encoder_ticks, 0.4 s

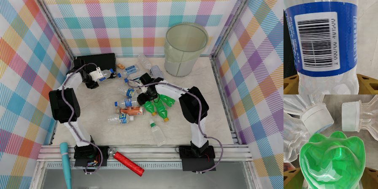R joints 39 116 84 -43 -8 7, 324 -11 49, 11 28 -96, 55 -82 -17, 65. L joints 8 108 80 -34 13 71, 457 334 94, 46 -16 -87, -82 -44 -36, 57. Camera -159 -1 970, 50 1 -87, 0 -100 -2
2493,3364,3003,1558,1952,2128,65,2141,3276,2955,1658,2198,2854,57

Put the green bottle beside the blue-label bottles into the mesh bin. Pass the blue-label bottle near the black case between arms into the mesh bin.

2497,3364,3000,1568,1956,2131,32,2141,3277,2956,1658,2198,2854,34
